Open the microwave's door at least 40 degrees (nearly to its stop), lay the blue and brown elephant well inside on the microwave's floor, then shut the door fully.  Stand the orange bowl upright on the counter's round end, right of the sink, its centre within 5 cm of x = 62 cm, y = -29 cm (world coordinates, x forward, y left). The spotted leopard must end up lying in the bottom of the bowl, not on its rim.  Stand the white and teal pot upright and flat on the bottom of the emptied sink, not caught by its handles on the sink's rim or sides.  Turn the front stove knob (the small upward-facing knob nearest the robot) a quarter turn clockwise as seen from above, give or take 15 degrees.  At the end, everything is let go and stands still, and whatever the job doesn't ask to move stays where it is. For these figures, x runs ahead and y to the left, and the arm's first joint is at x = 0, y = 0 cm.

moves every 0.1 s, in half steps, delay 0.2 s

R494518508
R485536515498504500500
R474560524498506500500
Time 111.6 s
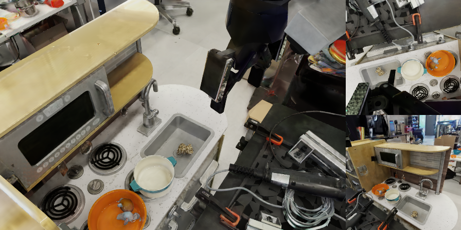C549 R524578323496600496427495432088e628477274

R468578532496508498500
R466584536496510498500
R464588538496512498500
R462588538496512498500
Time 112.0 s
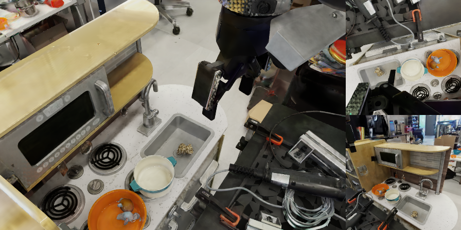C549 R521586326496600495425494434088e621475278

R458588535496512498500
R466564528496510498500
R462564528496510498500
R456566529498510500500
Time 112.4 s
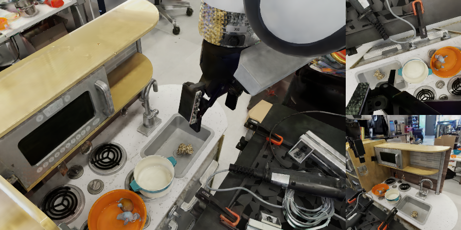C549 R517600330497600494422494437088e609473286

R452576531498512500500
R460560524498510498500
R461566522498510498491
R456570523498510498491
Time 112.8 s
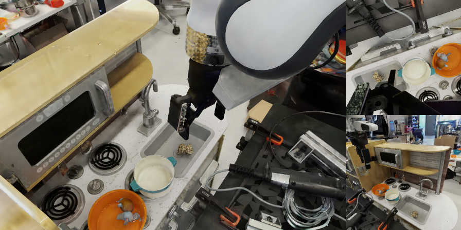C549 R513609332497600492420493441088e598473294

R452580525498510498493
R461564522498508498500
R459570520498508498494
R455574519498508498494
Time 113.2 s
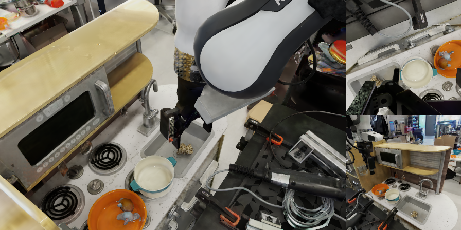C549 R509620334498600491417493444079e588476301

R451584519500510498495
R459566516500508498500
R457572511498508500493
R453576509498508500493
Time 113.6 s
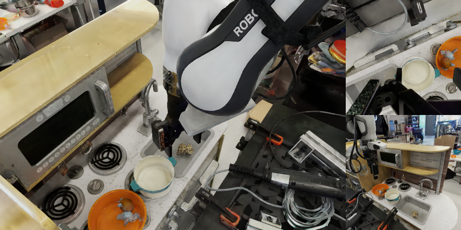C549 R504630335498599490415493447073e578480308

R449584507498510500494
R458566505500508500500
R456570501500508498490
R454574501500508498490
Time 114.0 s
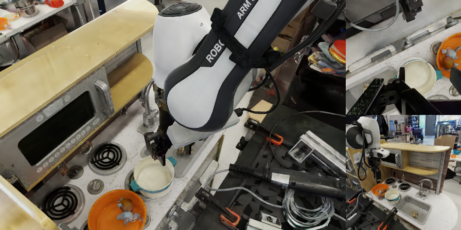C549 R500641336498599488413492451065e568487314

R450584501500510498493
R458568505500508500500
R458574503500508500489
R456576503500508500489
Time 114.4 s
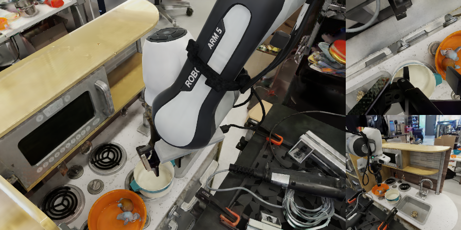C549 R495651334499599487411492454056e560494319

R452584499500510498489
R460566500502508498500
R458572497502508498489
R456574495500508500489
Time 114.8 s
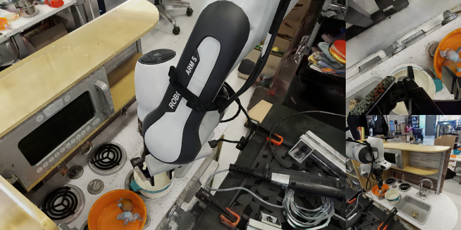C549 R490661332499599485410493457045e553502322

R454574495500508500491
R462560498500508500500
R464554498502508500493
R468546500502508500493
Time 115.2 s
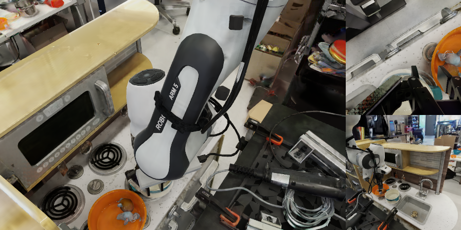C549 R486671330499599484409493460033e546511323

R470540500502508500494
R472534500502506500500
R476528503502506500500
R480520505
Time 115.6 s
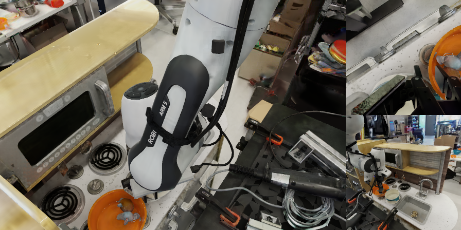C549 R483677329499599484408493462026e543517324

R482516505
R484516505
R484518505502506500500
R484518503502506500500
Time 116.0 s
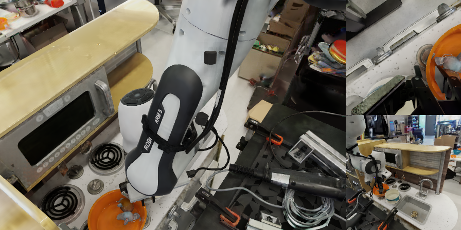C549 R482680328499599484408493462026e541520324

R484516503502506500500
R486512505
R488508507
R490504507
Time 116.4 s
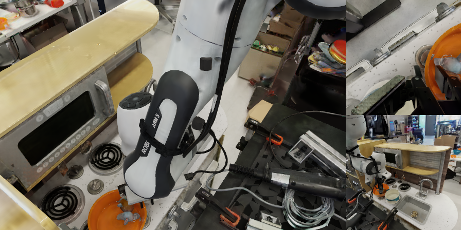C549 R481682328499599483407493463026e540522324

R492502507
R492500507
R494500506
R496500504
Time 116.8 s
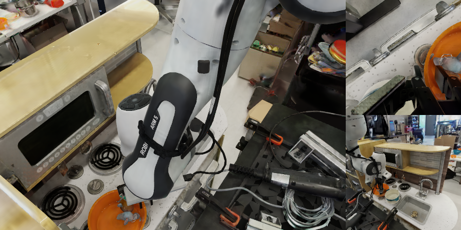C549 R480683328499599484407493464026e540522323

hold
hold
hold
hold
